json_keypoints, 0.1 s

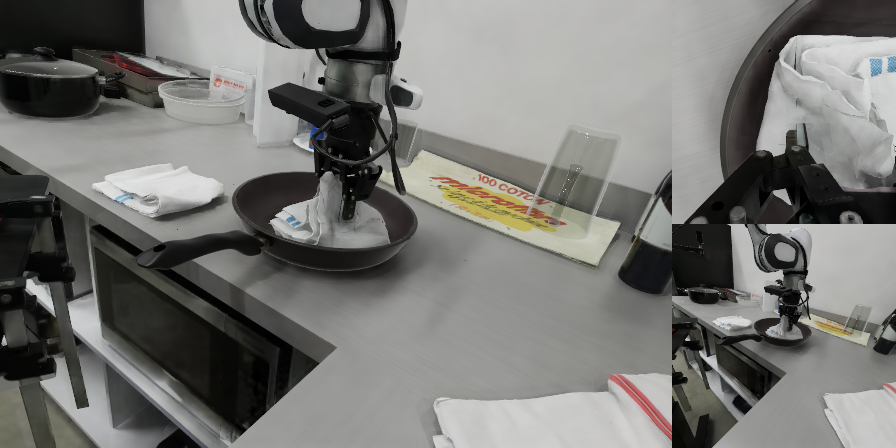R 585 -3 84, 0 0 -100, -20 98 1, 42. Camera 302 -526 343, 43 79 -43, 90 -41 14
{"arm": {"points": [585.4, -4.0, 204.2, 591.3, -33.8, 84.1, 578.9, 26.9, 84.4]}}

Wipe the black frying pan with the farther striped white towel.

{"arm": {"points": [594.1, -0.7, 187.2, 596.0, -11.6, 67.2, 591.5, 9.7, 67.2]}}
